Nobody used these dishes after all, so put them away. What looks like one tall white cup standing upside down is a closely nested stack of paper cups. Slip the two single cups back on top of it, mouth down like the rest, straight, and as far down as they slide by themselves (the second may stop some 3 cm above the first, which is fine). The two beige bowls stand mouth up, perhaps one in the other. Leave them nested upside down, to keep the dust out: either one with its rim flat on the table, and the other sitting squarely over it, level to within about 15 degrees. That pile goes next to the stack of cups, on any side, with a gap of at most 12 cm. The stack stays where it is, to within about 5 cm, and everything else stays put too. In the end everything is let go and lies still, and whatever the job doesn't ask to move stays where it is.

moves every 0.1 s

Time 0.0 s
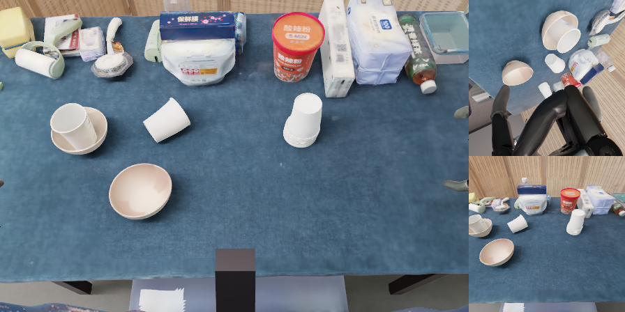C560 R594634328435562544521459589103e622565252 L407624325563565543487454588105e382554252

R492500501499499503484 L502502505498501503500
R484500502498498505484 L504505510496501506500
R464500504495494511494 L509510522492503512500
R450500506493492516500 L514514531488504518500
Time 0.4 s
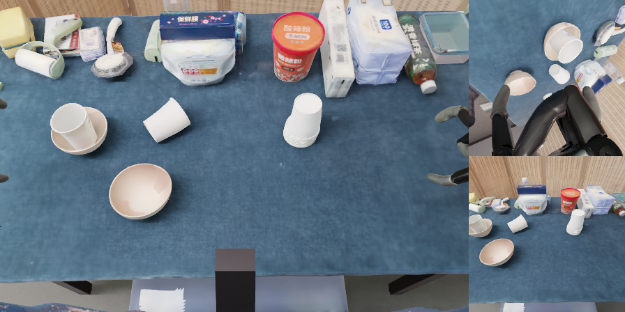C560 R584634329426556537521466592088e622565255 L407628331553577535495462592105e383551258

R438500507492490520500 L520515539486506521500
R434501508492490521500 L523516542484507521500
R431501508492489521500 L524516542484507521500
R431500508492489522500 L524515541485507521500
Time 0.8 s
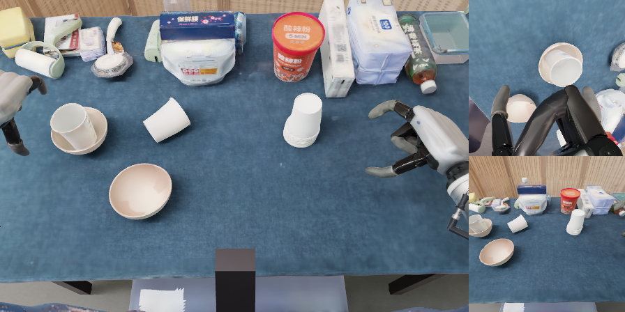C560 R557634332408533520515483597088e620568264 L412636347524596511511486598105e389545276

R432500508492489522500 L522514534488506516500
R433500509492489521500 L519513528491504513500
R443500508493491517500 L510513516495502508500
R452500506494492514500 L507512507498502502500
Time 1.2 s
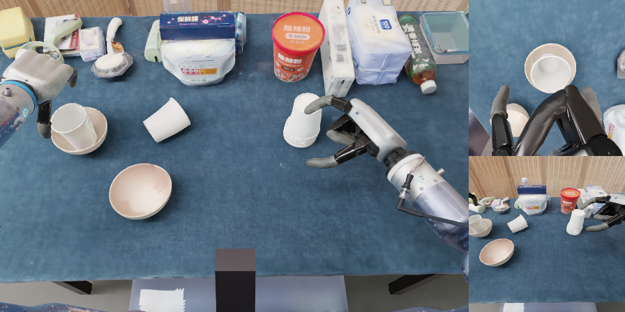C560 R533633335400507504504497600088e614575274 L418641356509600499517499598105e397545291

R468501504496495510500 L500508501
R479501502498497506500 L500502501
R491500501499499503500
R497500501
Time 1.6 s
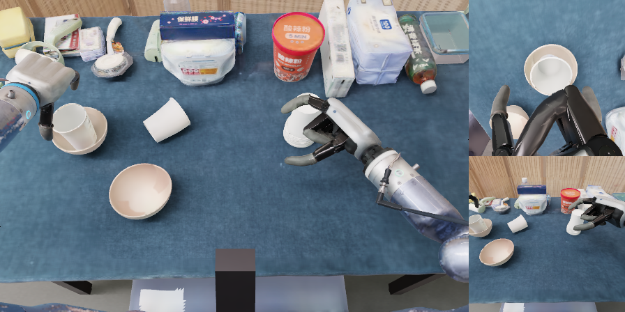C560 R525634336400500500500500600088e612578277 L418642356509600498518500598105e397546291

hold
hold
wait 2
L500503500
L500506500
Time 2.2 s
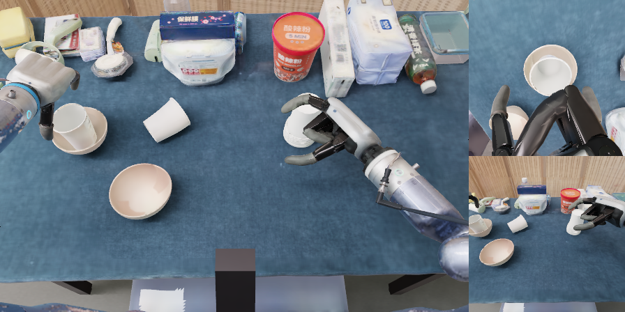C560 R525634336400500500500500600088e611578277 L418643356509600498518500598105e398546291

L500507500
L499507500
L499507500
L500508500
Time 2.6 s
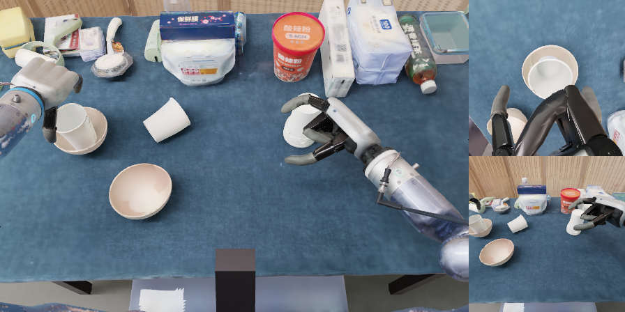C560 R525634336400499500500500600088e611578277 L419646357509600498518500598105e398549292

L500508500
L499507500
L499507500
L499507500500499501500
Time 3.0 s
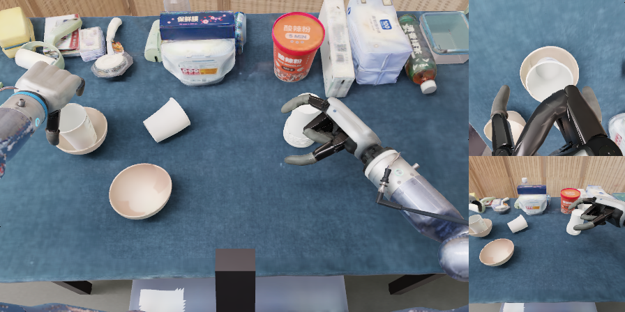C560 R525634336400499500500500600088e611578277 L419648357508600498518500598105e398552293

L500508499
L501507500
L501507500
L500506501
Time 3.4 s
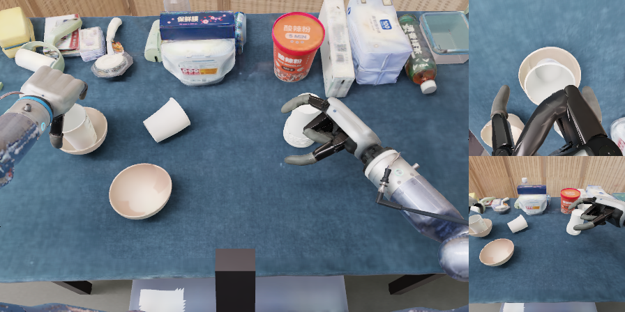C560 R525634336400499500500500600088e611578277 L419651357508600498517500598105e399554293

L499507500
L499507500
L500508499
L500507499
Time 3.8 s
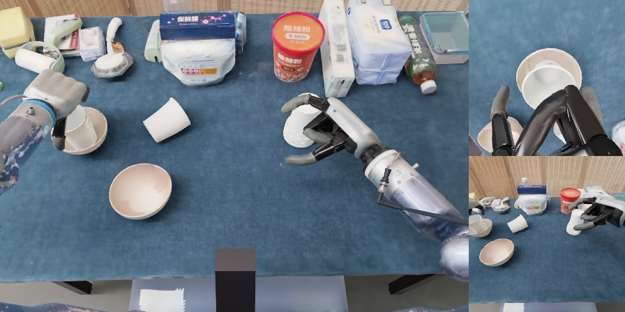C560 R525634336400499500500500600088e611578277 L419654357508600498517500598105e399557294

L500505499
hold
hold
hold
hold
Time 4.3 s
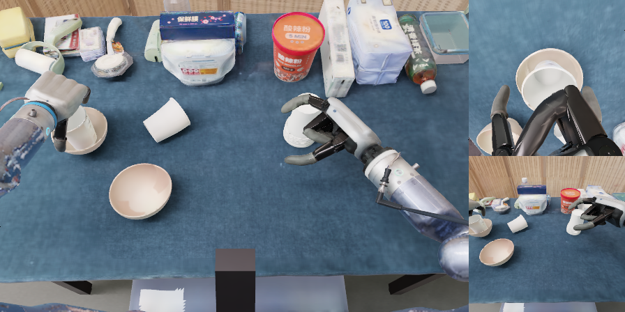C560 R525634336400499500500500600088e611578277 L419655357508600498517500598105e399558294

L499500500501500500460
L500500500501500500460
L500500500500500500472
L500500500500500500491
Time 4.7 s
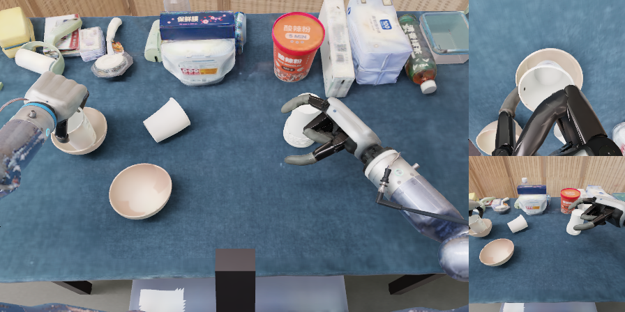C560 R525634336400499500500500600088e611578277 L419655357508600499517500598063e399558293

L500500500500500500493
L500500500500500500493
L500500500500500500493
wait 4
L500493500
L500486500
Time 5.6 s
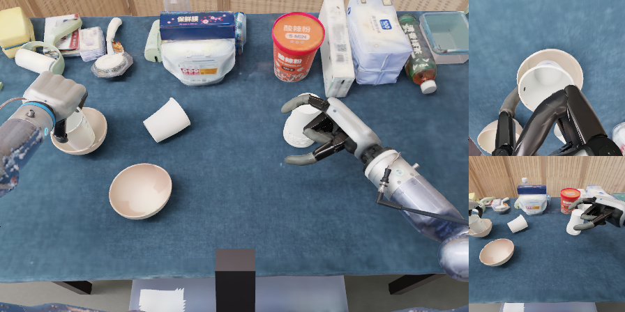C560 R525634336400499500500500600088e611578277 L418654357508600499517500599063e399557293

L502472501
L503462501
L512465499500500494490
L522474495499500489490
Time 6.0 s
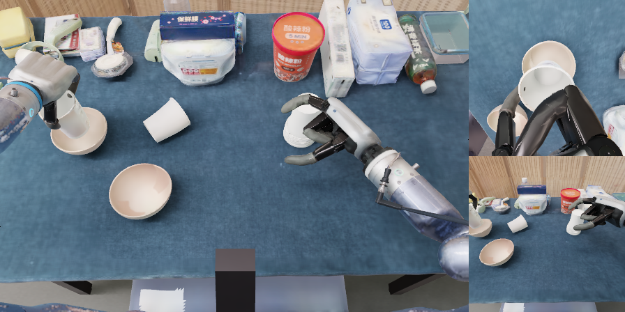C560 R525634336400499500500500600088e611578277 L421641356513599499516499599063e398546292

L537485490498499481490
L547492487498498475490
L551496484497498473490
L552496484497498472490
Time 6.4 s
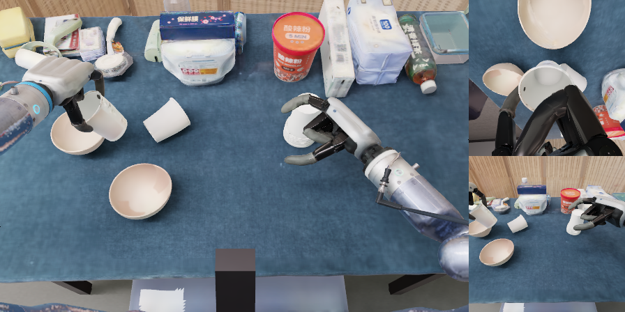C560 R525634336400499500500500600088e611578277 L439638351547588497512497599063e395545288

L554496484497499471490
L554496484497498471490
L553496484497498472490
L553496483497498472490
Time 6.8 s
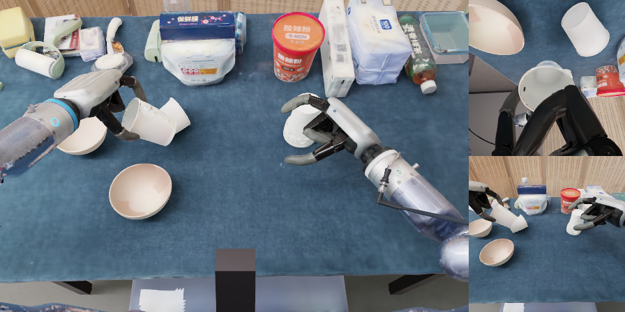C560 R525634336400499500500500600088e611578277 L461636346579562496507497600063e392557283

L553497483497498471490
L553497484497497471490
L550497485497497473490
L550497486498497473490
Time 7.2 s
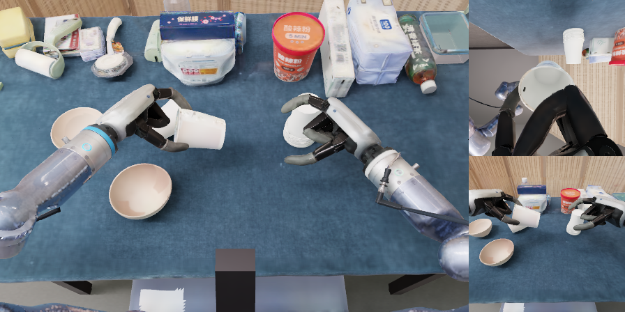C560 R525634336400499500500500600088e611578277 L483634339597525498502498600063e393576277

L542498489498498477490
L534500489498498481490
L522501493499499488490
L514502495499499493490
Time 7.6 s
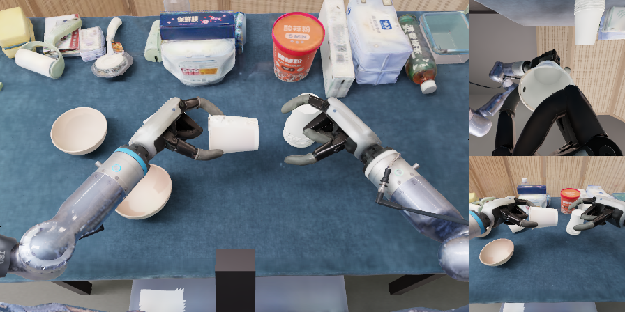C560 R525634336400499500500500600088e611578277 L495633336600501500500500600063e399590272

L505500499
hold
hold
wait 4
R493500500500499500500
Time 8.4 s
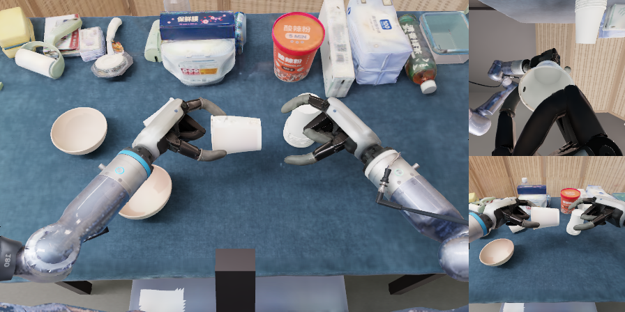C560 R525634336400500500500500600088e611579278 L496633336600500500500500600063e399591272

R487500501500498499500
R477500501500497500500
R471500502500496500500
R472500501499497500500
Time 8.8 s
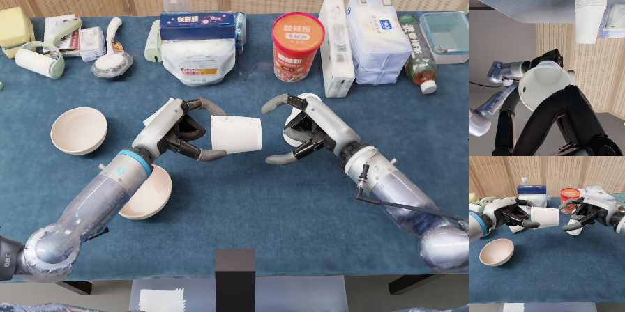C560 R516634336400501496496500600088e608581281 L496633336600500501499500600063e399591272

R476499501
R481499499
R486498499
R494499500
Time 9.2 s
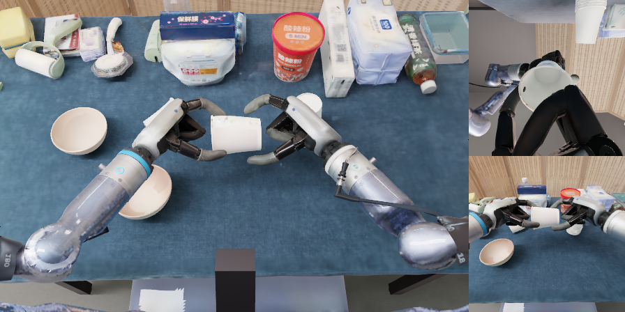C560 R509634336400501495495501600088e604585283 L496633336600500501499500600063e399591272

R498499500
hold
hold
R500500501501500500460
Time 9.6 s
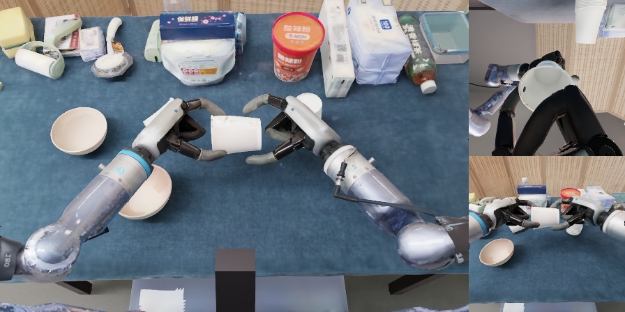C560 R509634336400500495495501600076e604585283 L496633336600500501499500600063e399591272

R500500501501500500460
R500499500500500500481
R500500499500500500491
R500500500500500500491
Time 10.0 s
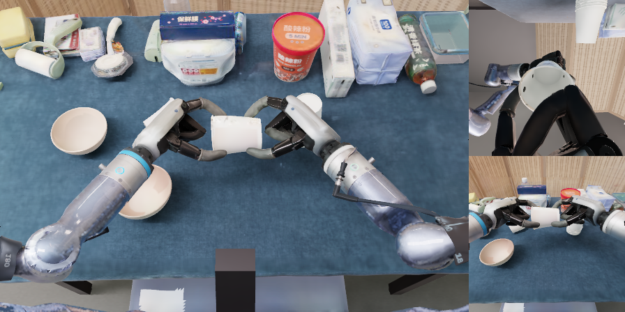C560 R509634336400501495495500600057e604585283 L496633336600499500500500600063e400591272

R500500500500500500491
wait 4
L500501500500500500540
L500501500500500500540
L500500500500500500524
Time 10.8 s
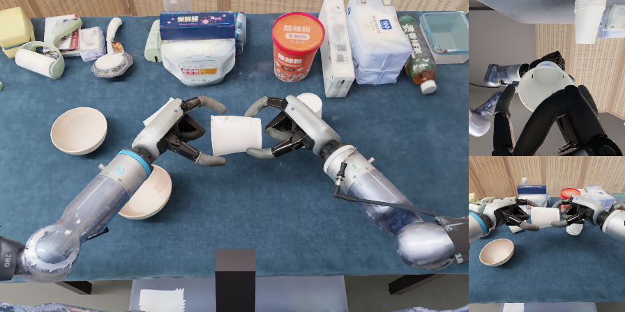C560 R509634336400500495495500600057e604585283 L496633336600500501499500600092e400591272

L501500500500500500505
hold
hold
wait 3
L494500499
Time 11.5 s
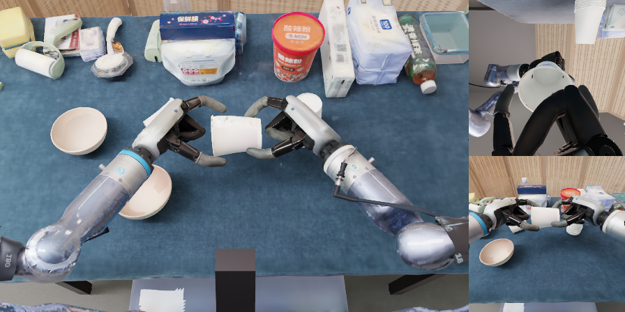C560 R509634336400500495495500600057e604585283 L496633336600499501499500600093e399591271

L487500499
L474501499
L467502499
R502498504501499497490 L463511506497495508500
